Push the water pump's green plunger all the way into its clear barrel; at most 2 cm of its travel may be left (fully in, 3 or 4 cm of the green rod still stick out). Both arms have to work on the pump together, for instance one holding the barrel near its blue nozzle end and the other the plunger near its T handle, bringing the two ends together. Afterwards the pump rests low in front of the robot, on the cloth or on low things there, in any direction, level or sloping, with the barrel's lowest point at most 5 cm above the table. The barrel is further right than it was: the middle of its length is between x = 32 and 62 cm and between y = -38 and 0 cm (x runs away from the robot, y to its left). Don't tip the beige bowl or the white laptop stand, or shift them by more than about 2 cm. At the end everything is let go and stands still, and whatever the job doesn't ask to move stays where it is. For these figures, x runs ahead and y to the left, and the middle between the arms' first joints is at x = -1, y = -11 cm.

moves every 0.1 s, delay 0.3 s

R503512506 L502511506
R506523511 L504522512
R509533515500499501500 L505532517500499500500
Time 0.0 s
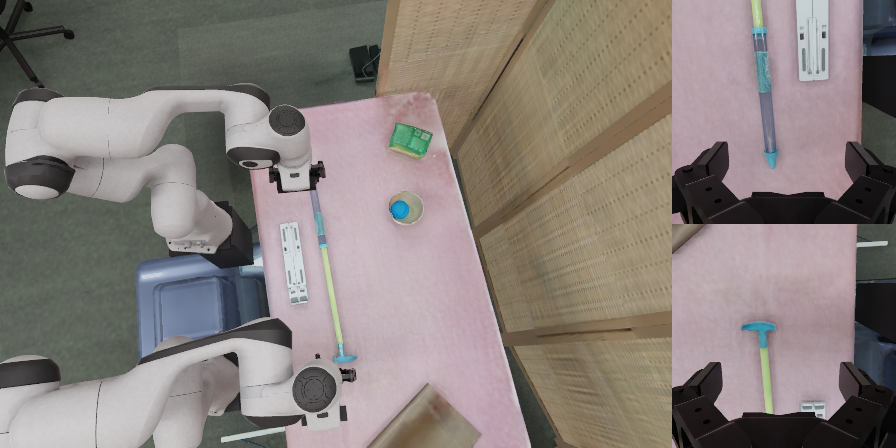C574 R489767232502600499401502489085e371685219 L471770357498600502401498490085e355684343

R510533514 L505532517500498499500
R509530514 L505529515
R508531513500499500500 L505530515499499500500
R507533513 L505531514
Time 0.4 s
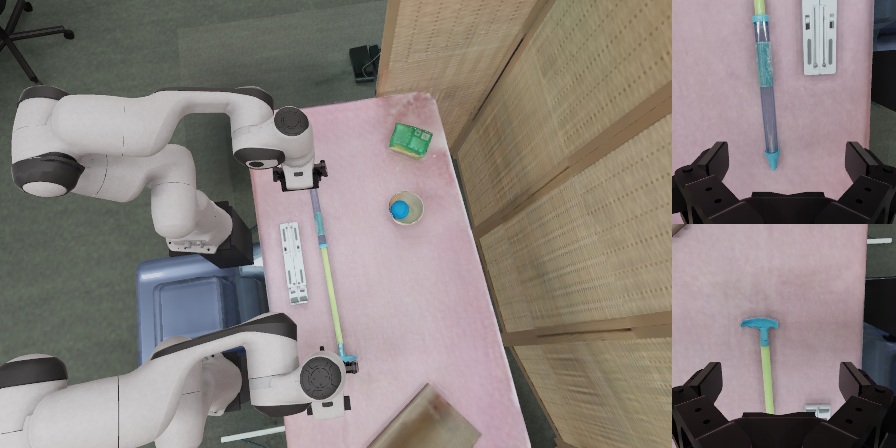C574 R491777237501600499401501488085e376682219 L472779362498600502401498488085e360682344

R508533512500499500500 L505531514500499499500
R507533512 L504531512
R507533511500499500500 L503532512
R506533510 L504532512500499500500
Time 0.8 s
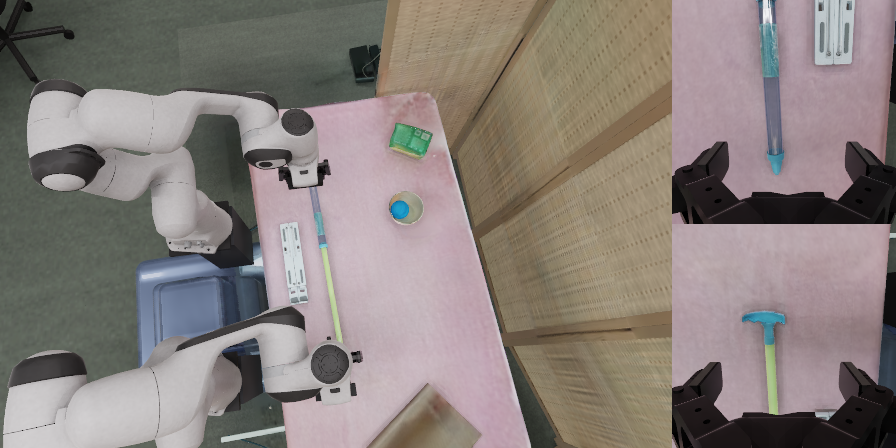C574 R494790242501600499401501486085e387679221 L474792368498600501401498487085e369679345

R506534509501499501500 L505532511
R505532509 L503531509500499500500
R505529507 L502528508
R504519505 L502519506500499499500
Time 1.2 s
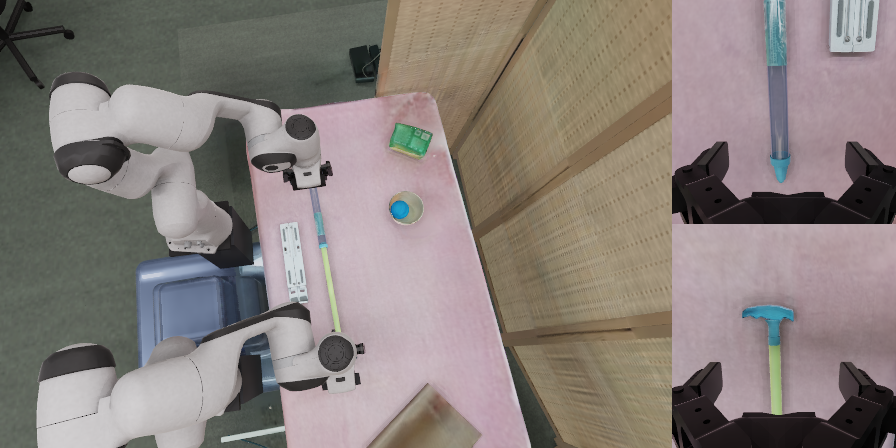C574 R497804246500600499401500485085e400677224 L475805373499600501401499485085e381677348

R503516504500499500500 L502515504
R503514503 L501514503
R503515503 L501515503
R502512503 L502512503
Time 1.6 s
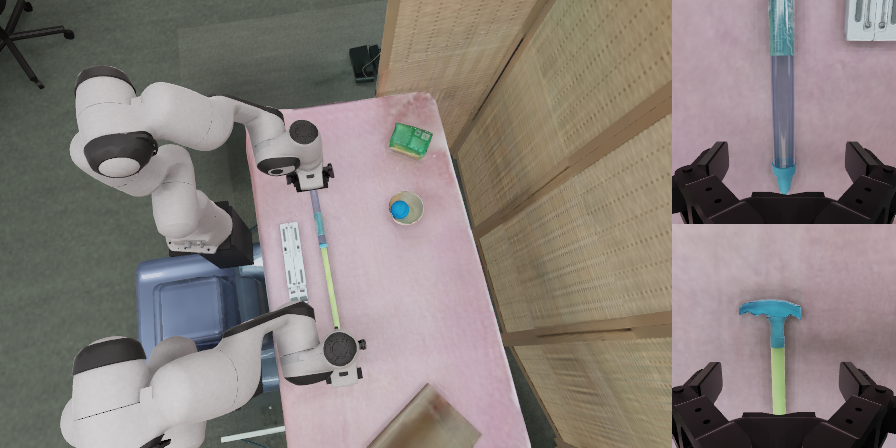C574 R498815248500600500401500484085e412677226 L476815375500600501401500484085e392676350

R502509502 L501508502
R501508502 L501507502499499500500
R501508501 L501507501
R502508502 L501507501
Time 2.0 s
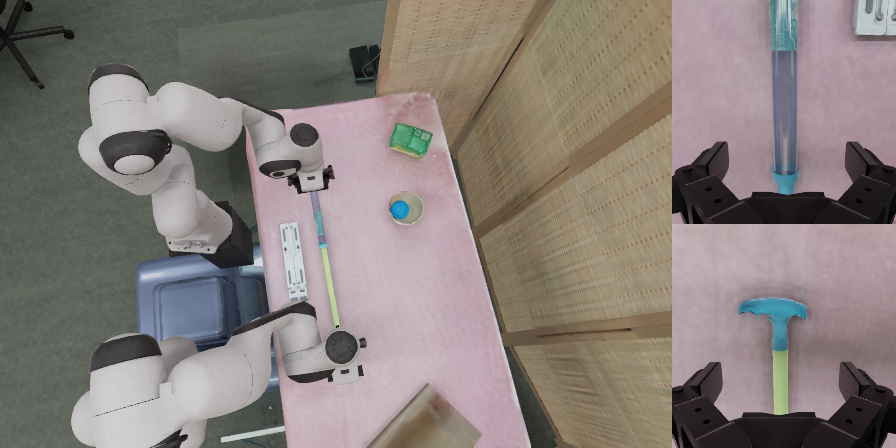C574 R499820249500600500401500483085e418677228 L477821376500600501401500484085e398677352

R502508502 L501507501
R501506501 L501506501
R501503500 L501503500
hold
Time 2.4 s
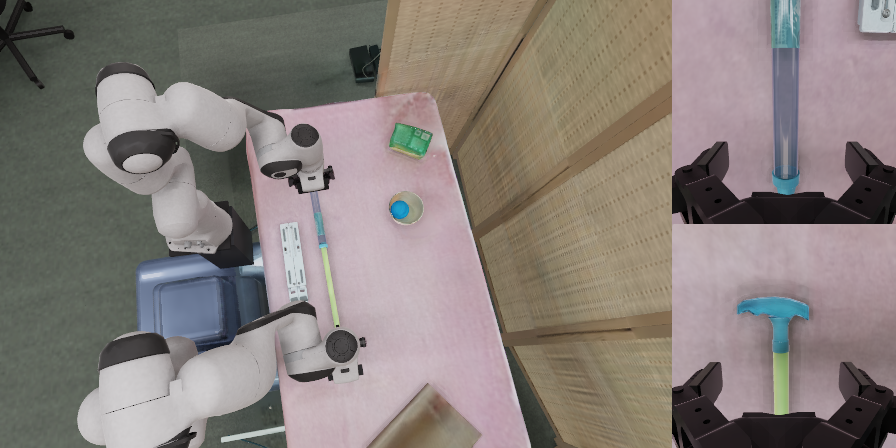C574 R499823250500600500401500483085e421678228 L477823377500600500401500483085e401677353

hold
hold
hold
R500510500500499500463 L499509500500500500471
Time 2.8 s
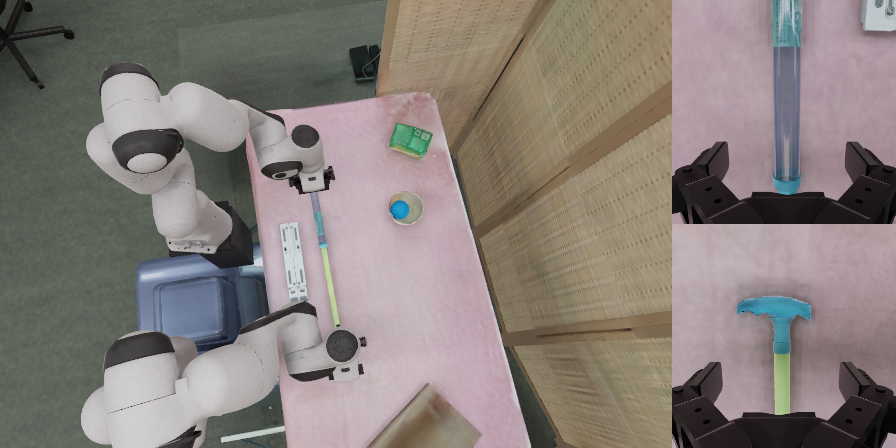C574 R499824250500600500401500483085e423678229 L477824377500600500401500483085e403678353

R500519500500499500463 L499518500500500500471
R500527499500499500466 L500527500500500500475
R501527499500500500475 L501528500499500500483
R502521500500500500485 L502522500499500499492
R502517500500500500494 L502518500
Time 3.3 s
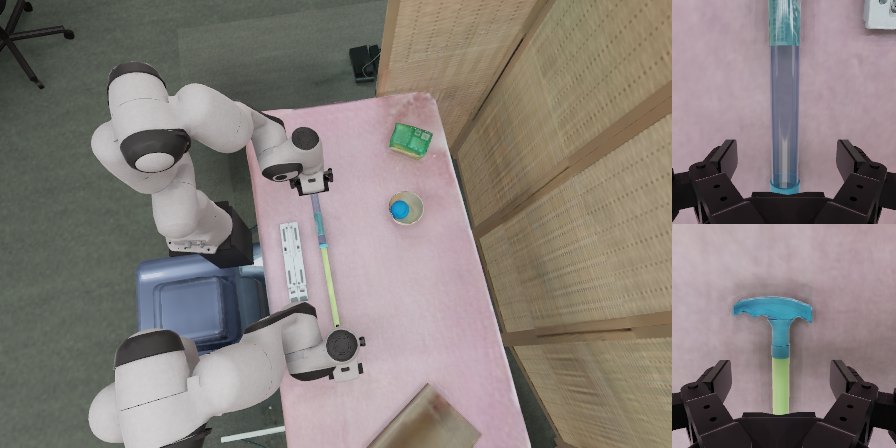C574 R499829250500600500402500482067e428680229 L476829377499600500402499483069e407678354

R501511500 L501512500
R500509500 L500510501
R500505501 L501505501
R501504500 L501504500
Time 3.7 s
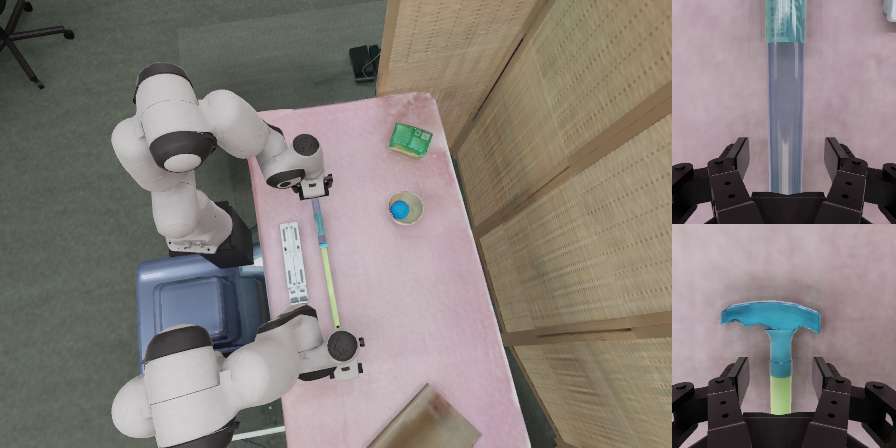C574 R499838250499600500402499482047e437683231 L476838377500600499402500483056e418682355

L501502500
hold
hold
hold
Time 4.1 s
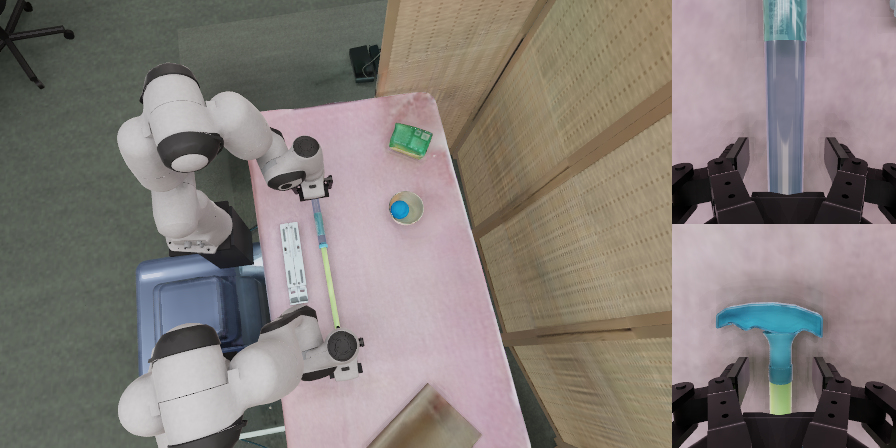C574 R499840250499600500402499482047e440684232 L477840377500600499402500483056e420683356

R500500501500500500460 L501501500500500500460
R500500500500500500460 L500501500500500500460
R500500500500500500460 L500500500500499500460
R500500500500500500466 L500500500500500500460
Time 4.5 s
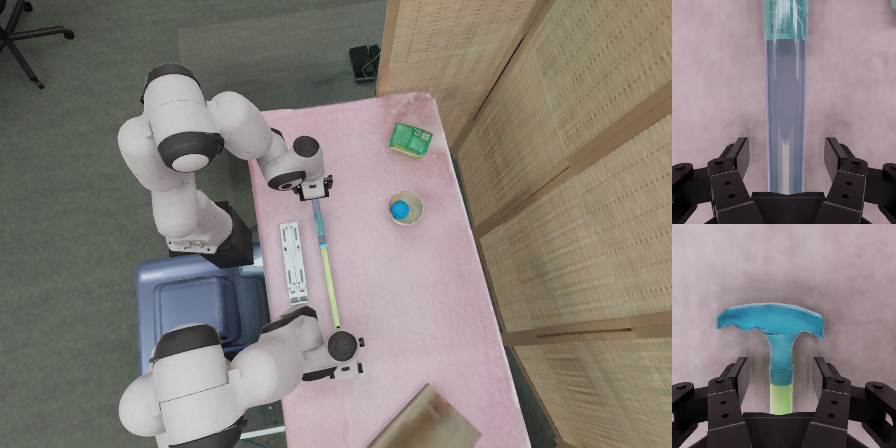C574 R499840250500600500402500482045e440684232 L477840377500600499402500483054e421683356

R500500500500500500475 L500500500501500500465
R500500500500500500482 L500500500501500500474
R500500500500500500482 L500500500500500500474
R500500500500500500482 L500500500500500500474
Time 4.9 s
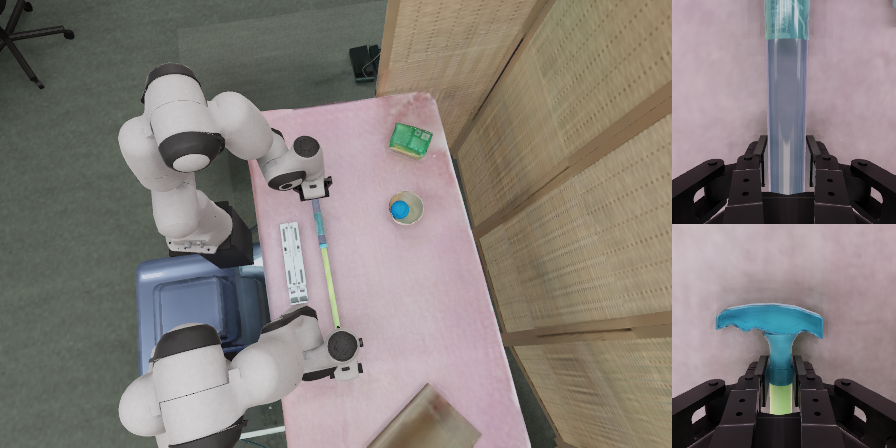C574 R499840250500600500402500482017e440684232 L477840377500600499402500482026e421683356

hold
hold
hold
hold
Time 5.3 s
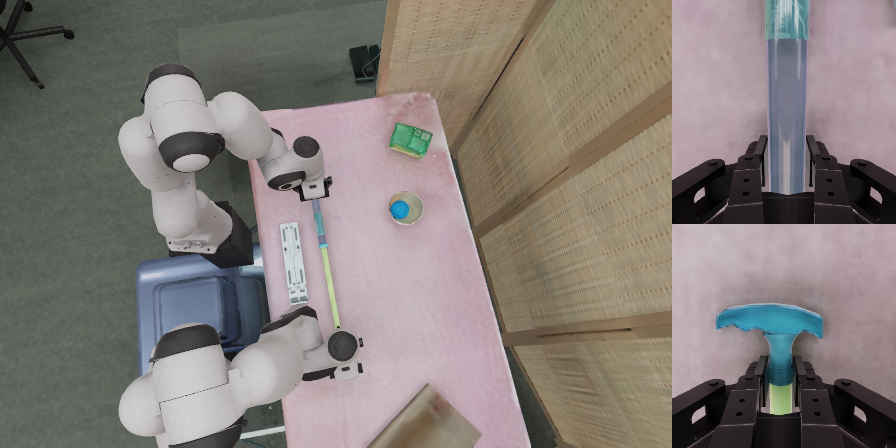C574 R499840250500600500402500482017e440684232 L477840377500600500402500482026e421683356

R500493500 L500493500
R500487500 L500487500
R499478500 L499479500
R498476500 L498476500
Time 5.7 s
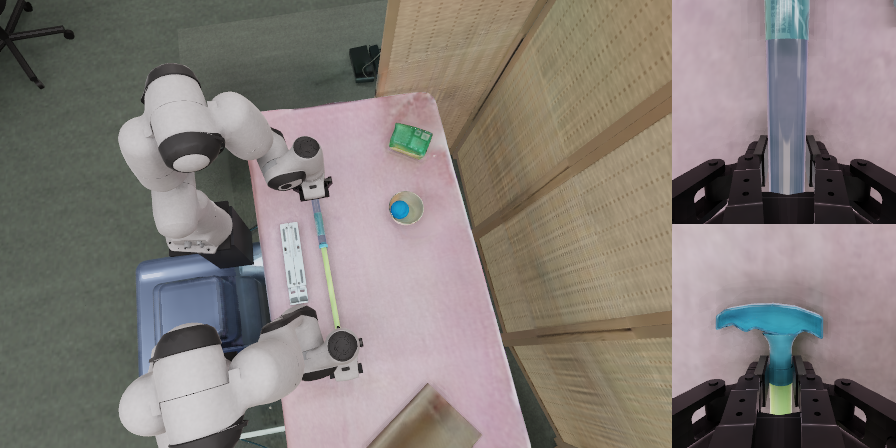C574 R499840250500600500402500482017e439684232 L477840377500600500402500482026e420682356

R498480500 L498480499
R499485499 L499485499
R498493499 L499494499
R499497500 L499498499
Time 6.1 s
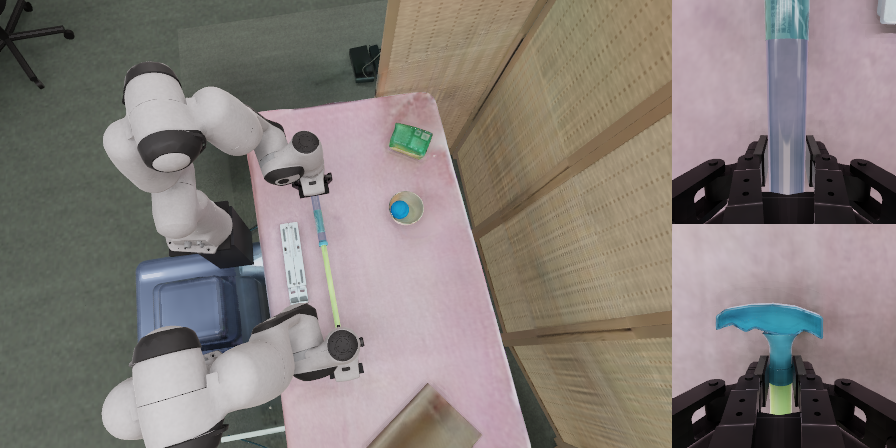C574 R500832250500600500402500482017e432681230 L477832377500600500402500482026e412680354

hold
hold
hold
L502500492
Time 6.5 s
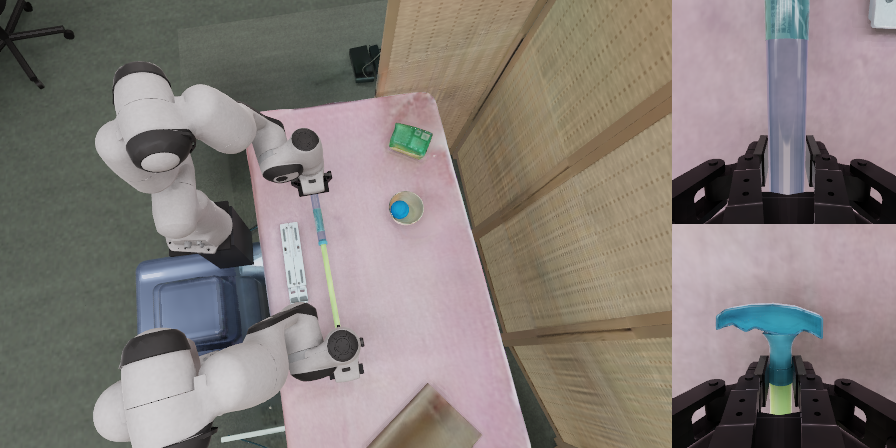C574 R499830250500600500402500482017e429680230 L477829377500600500402500482026e408679354

R500499501 L504500484
R500499502 L506500471
R501499503 L507500466
R501500503 L507500464
R501500503 L508500465
R501500503 L506500473
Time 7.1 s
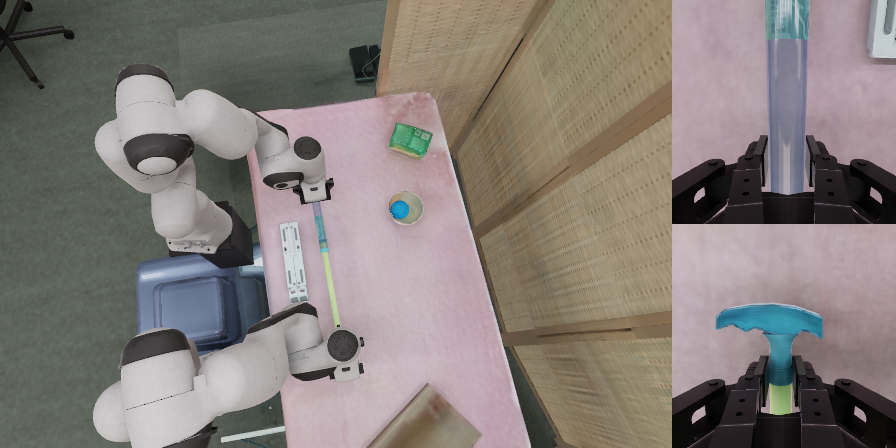C574 R500829250500600500402500482017e429680230 L478829369500600500402500483026e408679352

R501501503 L507500473
R501501503 L507500470
R501501503 L507500471
R501501504 L507500470
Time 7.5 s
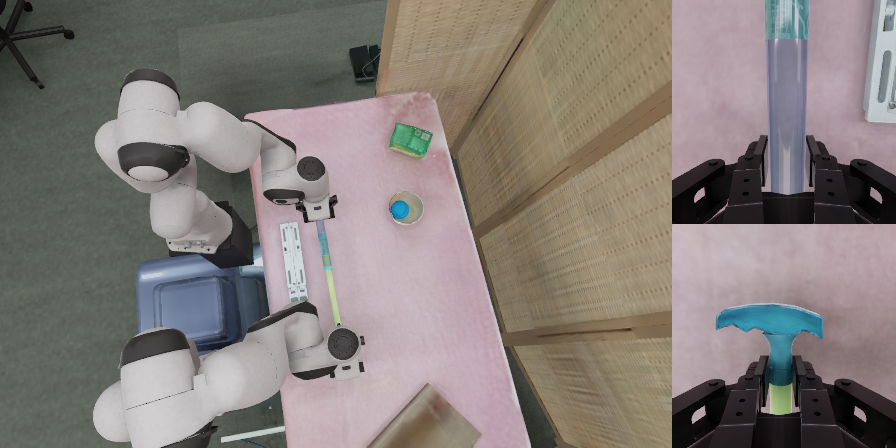C574 R500829251500600500402500482017e428680230 L481829356500600500402500482026e409679349

R501501504 L507500470
R501501503 L507500471
R501502502 L508500471
R502502503 L508500471
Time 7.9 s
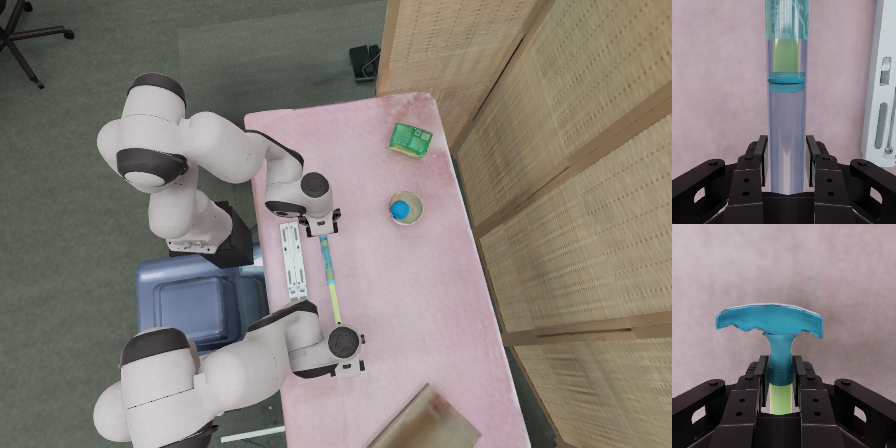C574 R500829252500600500402500482017e429680230 L484829344500600500402500482026e411679347

R501502503 L507500472
R501503503 L507501471
R501504503 L507502472
R501507503 L507505471
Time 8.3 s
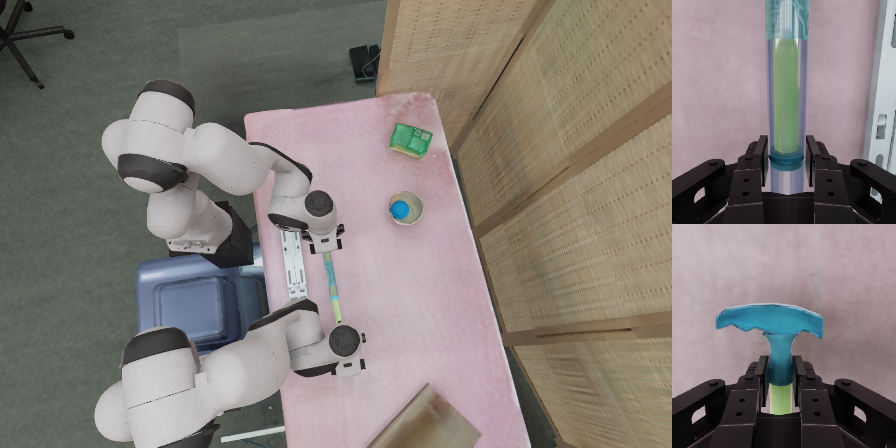C574 R501829253500600500402500482017e429680230 L486829331500600500402500482026e413680344

R501509502 L507507475
R501507501 L504505489
R502508501 L504507492
R501509501 L503508491
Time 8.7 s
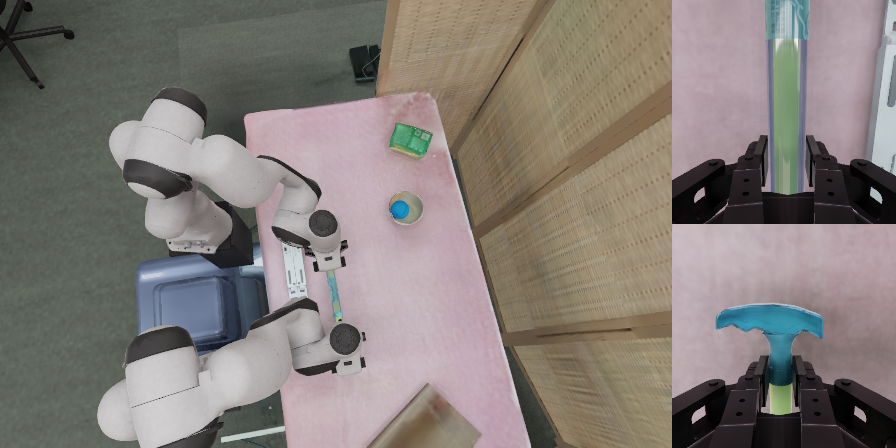C574 R501831254499600500402499482017e431681231 L489831320500600500402500482026e417681341

R501509501 L503508491
R501509500 L502508494
R501508503 L503506495
R501509503 L503508494
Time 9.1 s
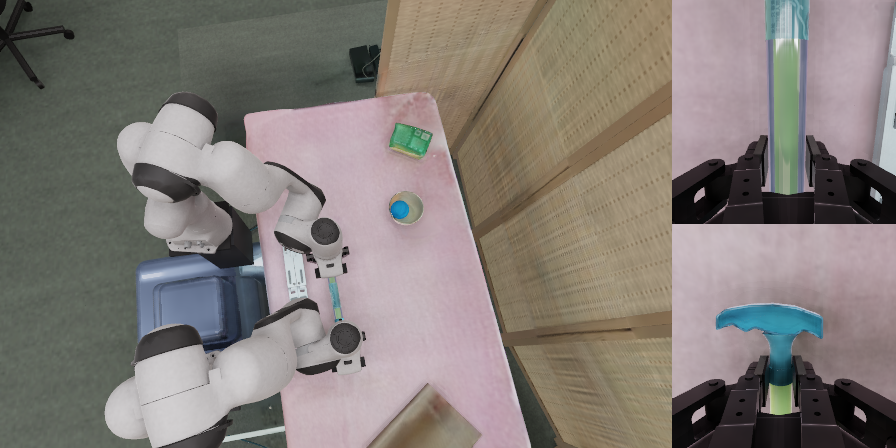C574 R501834254499600500402499482017e434682231 L490834316500600500402500483026e421683340

R501506503 L503505494
R501505504 L503504494
R500506504 L502505495
R500508504 L502507495
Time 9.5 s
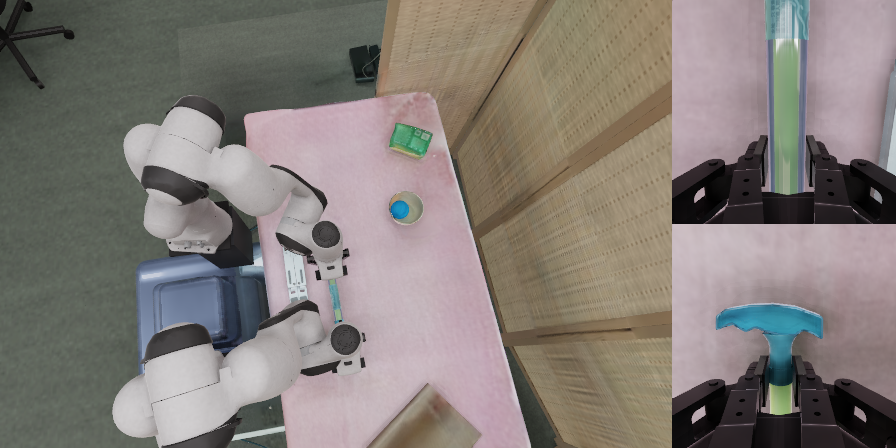C574 R501837253499600500402499482017e437683232 L490837316500600500402500483026e425684339

R500507504 L502506495
R501505504 L503504495
R500503504 L502502495
R500502504 L502500495
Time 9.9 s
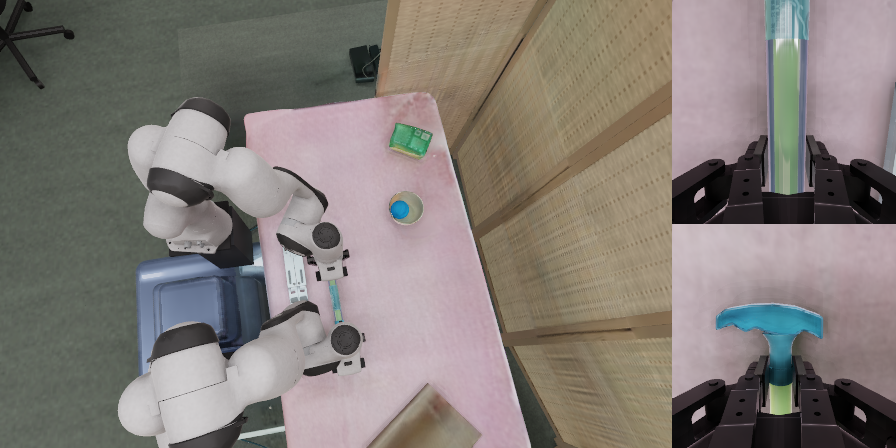C574 R501839253499600500402499482017e440684232 L490839316500600500402500483026e427686339

R500501504 L502499495
R500500504 L502499495
R500500504 L502499495
R500500504 L502499495
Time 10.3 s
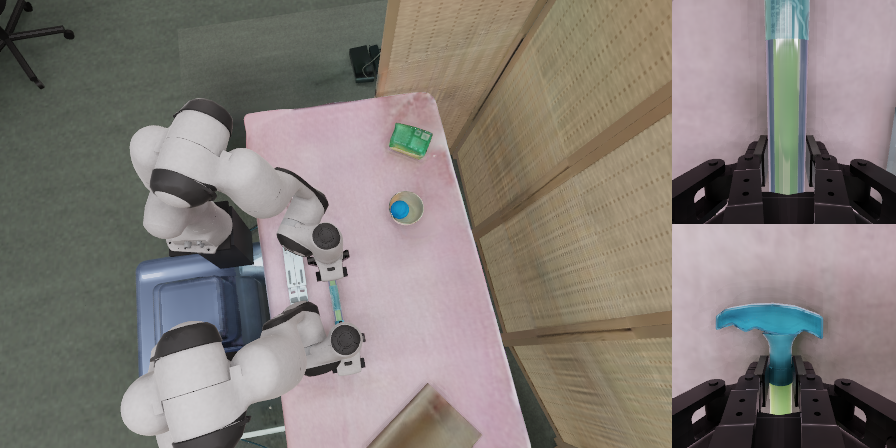C574 R501840253499600500402499482017e441685233 L490840316500600500402500482026e428686339

R500500504 L502499495
R500500504 L502499495
R500500503500499500530 L502499496499500500530
R501500502500499500530 L502499497499500500530
R500500502500500500530 L502499498499500500530
R500501498499501500521 L500499502500499500522
R499500497499500500512 L500499502500500500514
R499499498 L500498501500500500506
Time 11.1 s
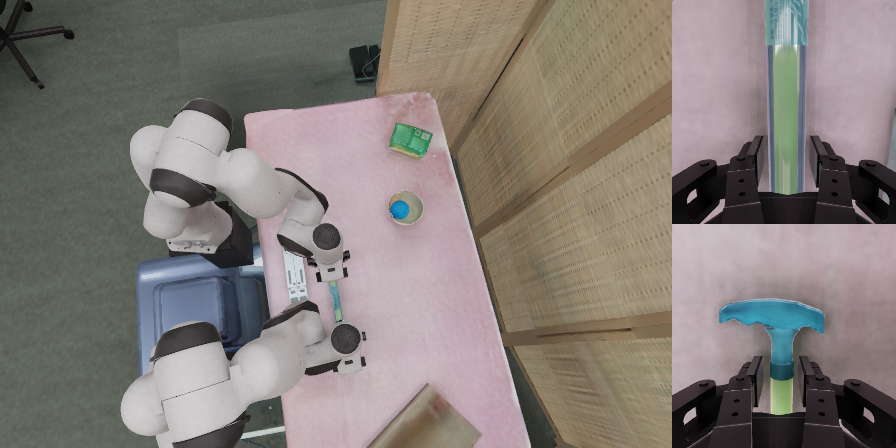C574 R501840254499600500402499482036e440685233 L490840315500600500402500483042e428686339

R499492499 L500491500
R499485499 L500484500
R499470499 L500469500
R498462499 L499461501
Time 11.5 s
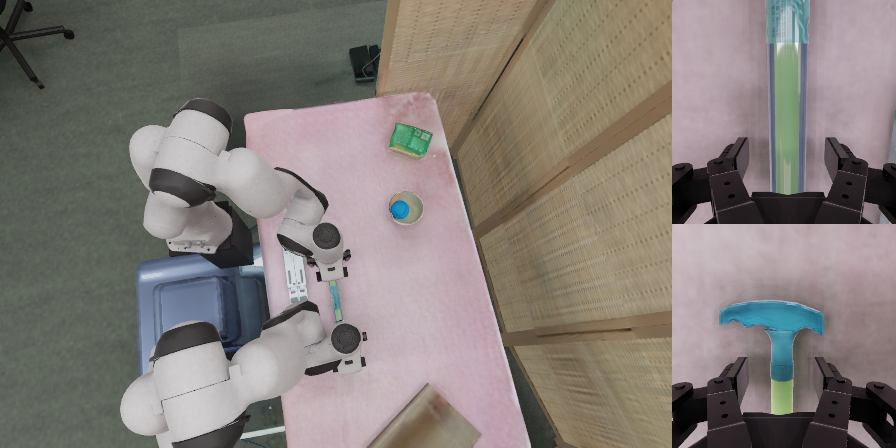C574 R501839254500600500402499482048e439684232 L490839315500600500402500483056e426685339

R498452498500500500537 L499451501500500500529
R497449498500500500537 L498448500500500501529
R498453498500500501534 L498452500499500501525
R498458499500500501525 L499457500499500501517
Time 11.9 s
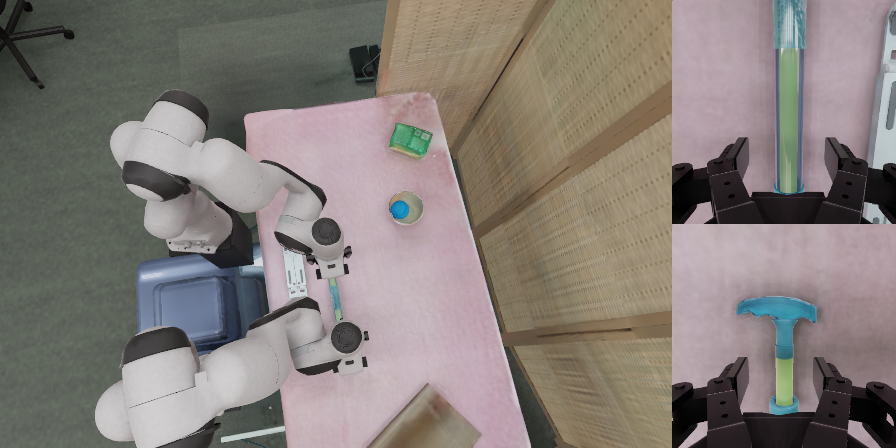C574 R502826254500600499402500482050e427680230 L491826315500600500402501482058e415681341

R500472500500500501516 L500471500499500500509
R499481499500500500507 L500480500
R499494499 L499492500
hold
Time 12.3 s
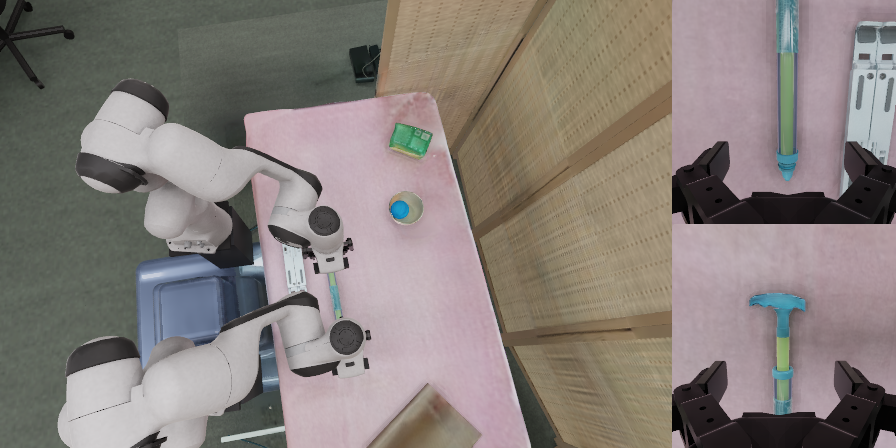C574 R502805254500600500402500482085e409676226 L490805315501600500402501483085e397677343

R499502499
hold
hold
hold
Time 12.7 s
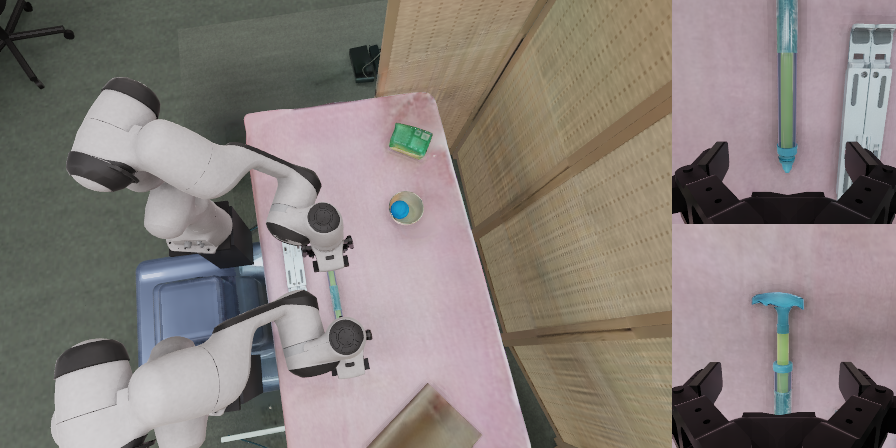C574 R501803254500600500402500482085e406676225 L490803316500600500402500483085e394677343

hold
hold
hold
hold
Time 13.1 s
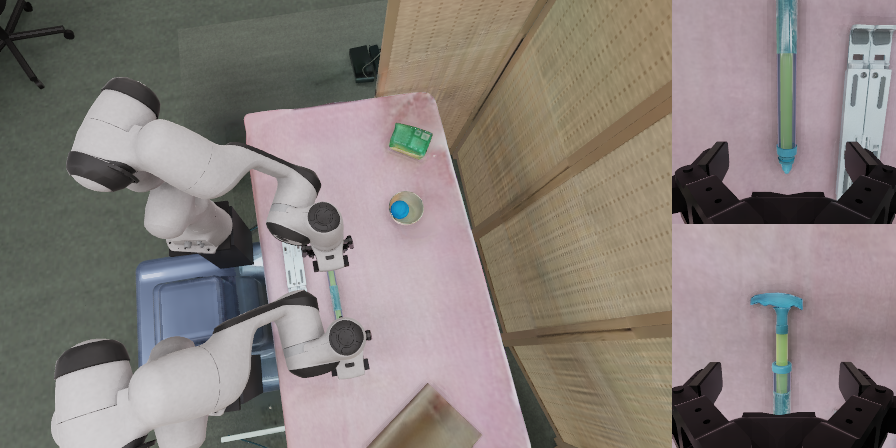C574 R501803253500600500402500482085e406676225 L490803315500600499402500483085e394677343

hold
hold
hold
hold
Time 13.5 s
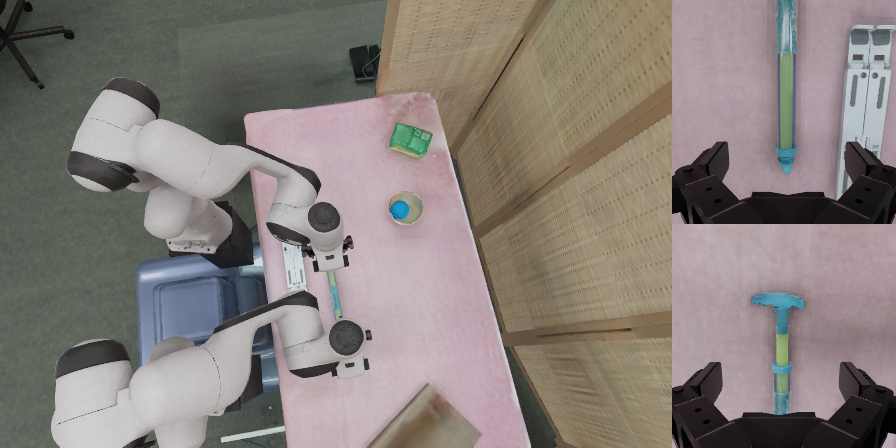C574 R501803253500600500402500482085e406676225 L490803315500600499402500483085e394677343

hold
hold
hold
hold
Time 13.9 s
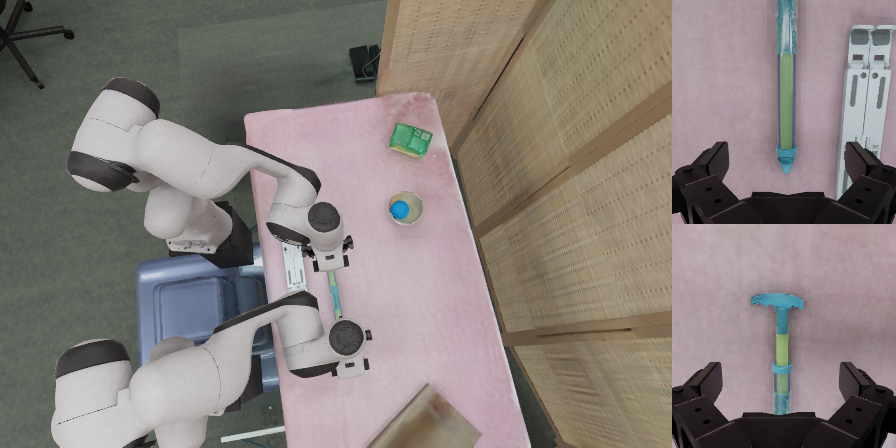C574 R501803253500600500402500482085e406676225 L490803315500600499402500483085e394677343

hold
hold
hold
hold
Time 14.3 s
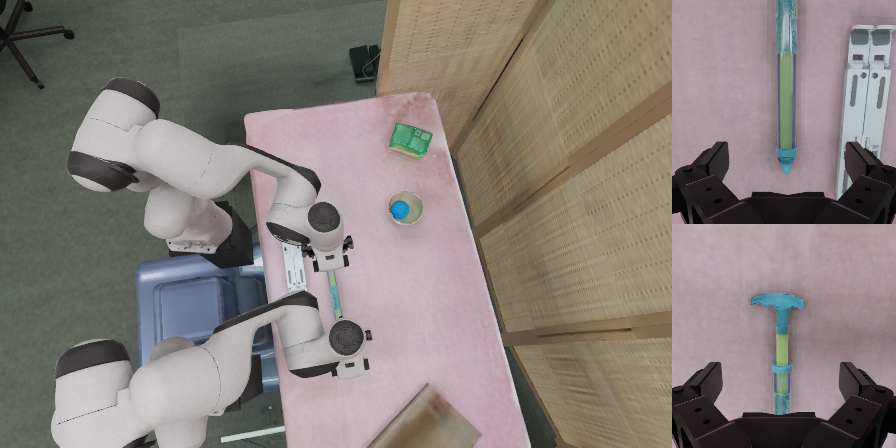C574 R501803253500600500402500482085e406676225 L490803315500600499402500483085e394677343

done
